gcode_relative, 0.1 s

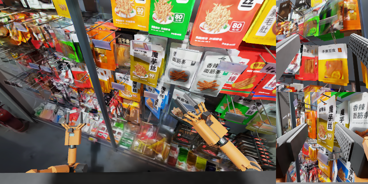R 412 -187 354, 79 56 22, 58 -82 0, 45. L 537 384 91, 81 1 59, 1 -100 0, 72. Base. Camera 53 -1 763, 70 -1 -71, -1 -100 0

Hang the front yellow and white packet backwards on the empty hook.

T1 G91 G1 X0.0 Y0.0 Z0.0 A0.0 B0.0 C0.0 S44.2
M100 (base) 4.4 -0.1 0.3
